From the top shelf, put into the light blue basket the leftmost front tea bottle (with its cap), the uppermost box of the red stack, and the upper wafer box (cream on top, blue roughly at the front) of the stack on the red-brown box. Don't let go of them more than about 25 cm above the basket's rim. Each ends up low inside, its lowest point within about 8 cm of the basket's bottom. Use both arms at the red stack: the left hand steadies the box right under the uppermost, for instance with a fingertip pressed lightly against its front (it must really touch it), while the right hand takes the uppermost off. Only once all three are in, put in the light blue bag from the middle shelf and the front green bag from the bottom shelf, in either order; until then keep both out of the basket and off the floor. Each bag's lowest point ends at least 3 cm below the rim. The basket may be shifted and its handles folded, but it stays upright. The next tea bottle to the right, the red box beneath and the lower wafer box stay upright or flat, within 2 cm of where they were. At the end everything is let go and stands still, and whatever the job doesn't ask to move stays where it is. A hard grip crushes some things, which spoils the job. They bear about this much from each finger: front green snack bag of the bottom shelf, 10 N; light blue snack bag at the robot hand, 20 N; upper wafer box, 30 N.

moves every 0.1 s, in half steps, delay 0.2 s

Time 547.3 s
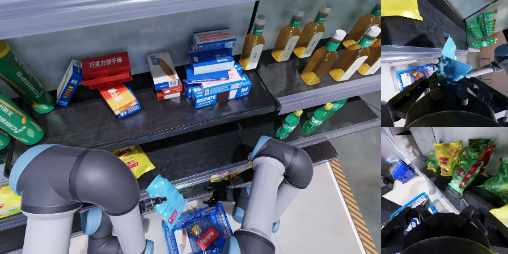C558 R519826338418555517540533585084 L473739294566569530568429515046

R461522575479530518500 L558684380433480543500
R473514544487518513500 L547698402436476543500
R482510522492512509500 L538710416439472542500
R488506509495506504500 L529718434439468538500
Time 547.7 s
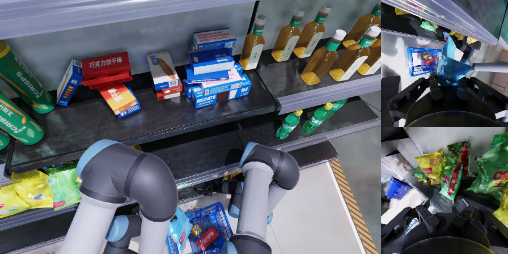C558 R515829348417550524548544576084 L481757280553584515576446536046

R493504500 L522726445441466534500
R495504497 L515730460438462528500
R495504497 L509732470437460522500
R496504495 L504718482436460517500
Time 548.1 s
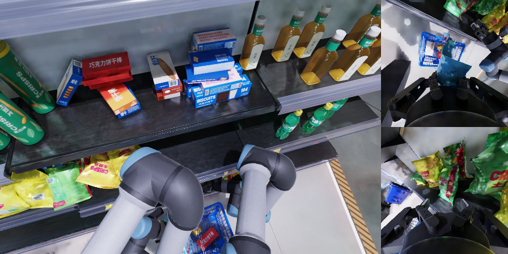C558 R514829350417549525549546574084 L484784273538592498576470557046

R496502495 L501702487437462510500
R498502496 L500660493446468507500
L498624496456474503500
L498580499471482501500
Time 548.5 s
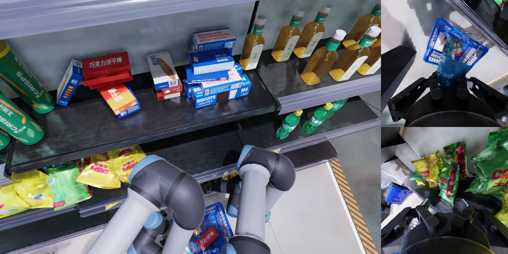C558 R514830349417549525549546574084 L485810271534592480567492574046

L498546499481488500500
L498524499491494499500
L498510499
L498504499
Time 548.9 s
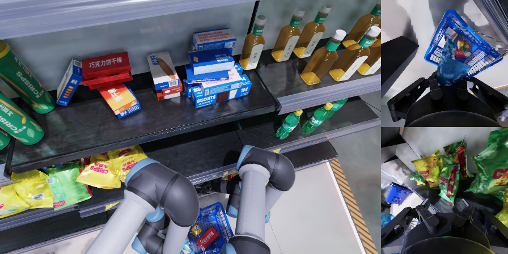C558 R513830349417549525549546574084 L485820271535589471561501579046

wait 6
R495504504 L501510503
R490508508 L501520503
R476520516 L502548504500498500500
R463530522502502501500 L503574507
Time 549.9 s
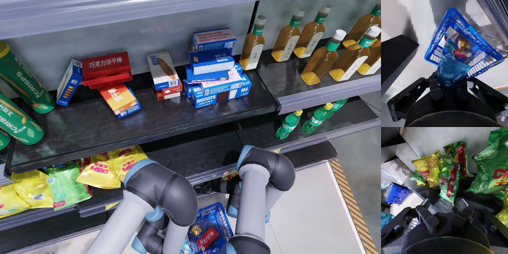C558 R513830349417549525549546574084 L485820271536589471561502579046

R448542527502504501500 L507604507
R436552531 L511628509
R429554531499504502500 L515642507
R426554532 L517652506
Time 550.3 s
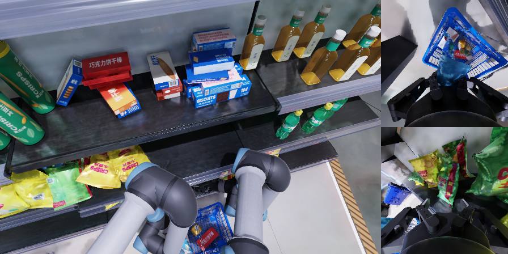C558 R508834353417549526550546573084 L485832272536589471560502580046

R428550528 L521654504
R430546525 L521656504
R433542520 L522648502
R435538518 L522638502
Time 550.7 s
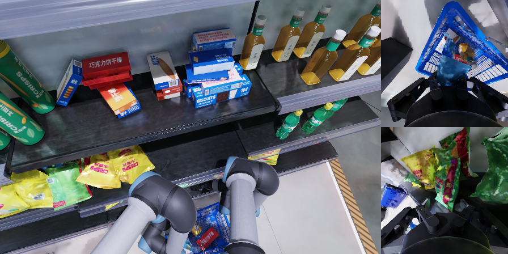C558 R501840356417549526551547573084 L487848273536589471560502580046

R437536518 L518620502
R438536516 L516606501
R445532513 L513584501
R450528512 L512568500
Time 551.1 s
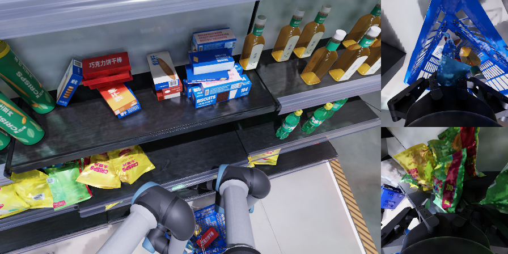C558 R493844359417549526551547573084 L489864273536589471560502580046

R464518506 L509550501
R472510499 L507534500
R480498487 L506522499498500499522
R485490479 L504512500498500499522
